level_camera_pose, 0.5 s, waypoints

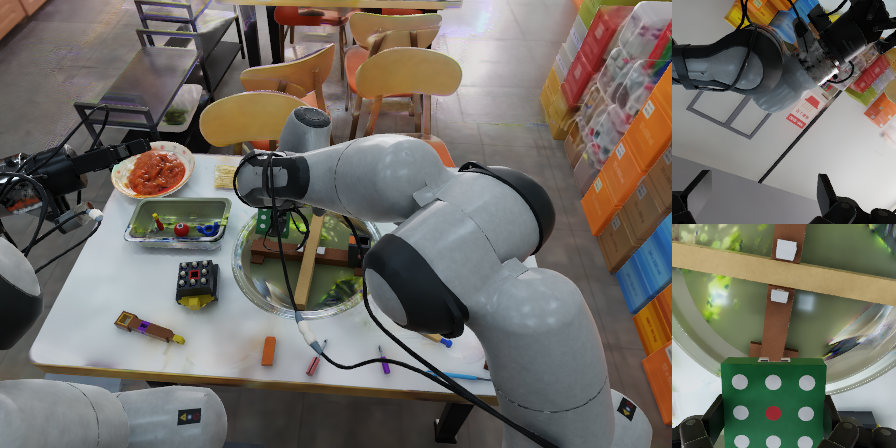R -152 821 678, -31 95 8, 1 9 -100, 79. L -317 490 574, 91 -4 42, -32 60 74, 89. Camera 952, 0 78 63, 100 0 0
R462705419469595508501509400079 L421622393591496542468560574089

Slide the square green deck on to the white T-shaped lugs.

R455734426500600499486499401039 L421622394590495542468559574090
